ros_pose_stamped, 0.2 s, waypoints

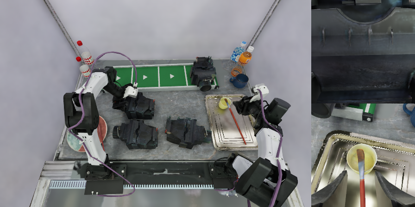R 298 -372 151, 92 22 -34, 23 -97 -1, 33. L 361 221 68, -9 -52 -85, -99 14 2, 84. Camera -104 34 853, 50 2 -87, -2 -100 -3
right_pose: {position: {x: 0.2979, y: -0.3723, z: 0.1505}, orientation: {x: -0.812, y: -0.092, z: -0.572, w: 0.071}}
right_gripper: {position: 0.0331}
left_pose: {position: {x: 0.3607, y: 0.2214, z: 0.0676}, orientation: {x: 0.631, y: -0.726, z: 0.172, w: 0.213}}
left_gripper: {position: 0.0837}

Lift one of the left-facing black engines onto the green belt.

right_pose: {position: {x: 0.2979, y: -0.3724, z: 0.1506}, orientation: {x: -0.812, y: -0.092, z: -0.572, w: 0.071}}
right_gripper: {position: 0.0343}
left_pose: {position: {x: 0.3613, y: 0.2224, z: 0.0511}, orientation: {x: 0.631, y: -0.726, z: 0.171, w: 0.211}}
left_gripper: {position: 0.0842}
